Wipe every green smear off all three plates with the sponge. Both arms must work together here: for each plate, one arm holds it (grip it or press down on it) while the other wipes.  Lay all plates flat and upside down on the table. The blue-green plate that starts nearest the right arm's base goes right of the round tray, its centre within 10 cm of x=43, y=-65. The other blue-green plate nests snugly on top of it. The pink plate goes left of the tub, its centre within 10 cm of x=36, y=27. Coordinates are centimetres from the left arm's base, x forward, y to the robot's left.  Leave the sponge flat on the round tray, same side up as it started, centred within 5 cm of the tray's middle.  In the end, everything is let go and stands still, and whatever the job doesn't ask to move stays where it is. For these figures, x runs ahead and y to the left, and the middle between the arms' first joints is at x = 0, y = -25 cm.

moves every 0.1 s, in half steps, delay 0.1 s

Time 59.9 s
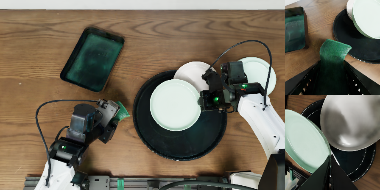C570 R550707318464590524592531523003 L474707303539576552579502439052

R595380561586458456498 L652498521503570500500
R596382557581462446498 L662486527507574495500
R596382554577466439498 L666488525508576494500
R596382551572472433498 L667492521507578492500
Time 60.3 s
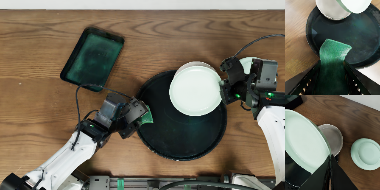C570 R569690332477577560588490546003 L499713305553579529549500413052

R597380550567478429498 L670494518506580490500
R596386549564484423498 L666492517508576488500
R595392546558490421498 L658490513507574485506
R595422540551496417498 L625488505506560487500
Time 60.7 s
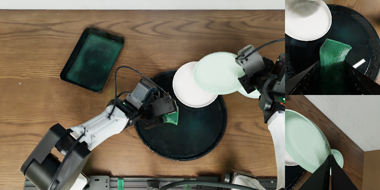C570 R586673345496554584572443540003 L523715308561579507513498401052

R596460533544504416498 L597488502506548487500
R597506531532512414498 L561486500506530490500
R599540533522518416498 L541484499505520491500
R594554529517524419498 L528486498504512493500
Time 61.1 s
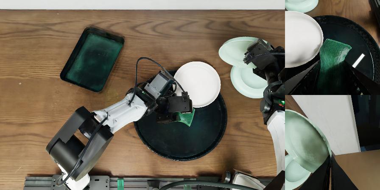C570 R601668355516523596538409515003 L532716308564577497497499400052

R591556526515528425498 L525486498502510494500
R570546513507526443498 L524488500501508493500
R554534505501522459498 L526488501501506493500
R534508495501514474498 L521490500501506496500
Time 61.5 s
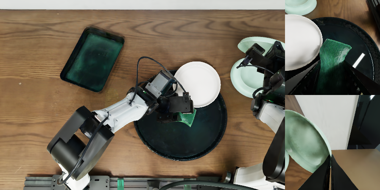C570 R613677360531508595508400505003 L533715308565576496494500400052

R521488491503510484498 L514494499
R511480491502506491498 L507496501
R508478491504504495498
R507478492505504497498
